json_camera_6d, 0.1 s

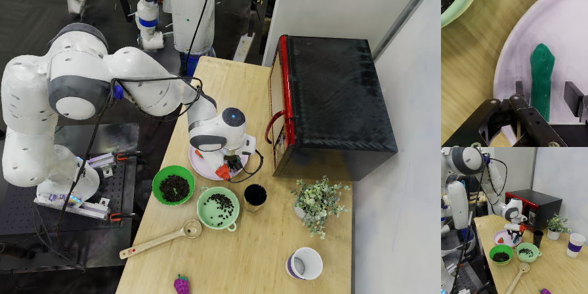R 28 71 1127, -3 47 88, -58 -73 37, 50. Camera 1056, 1 -46 -89
{"arm": {"position": [0.028, 0.071, 1.127], "rotation": [-0.815, 0.498, -0.296, -0.578, -0.730, 0.365], "gripper": 0.050}}

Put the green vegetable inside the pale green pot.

{"arm": {"position": [0.033, 0.073, 1.132], "rotation": [-0.812, 0.516, -0.275, -0.584, -0.724, 0.368], "gripper": 0.050}}
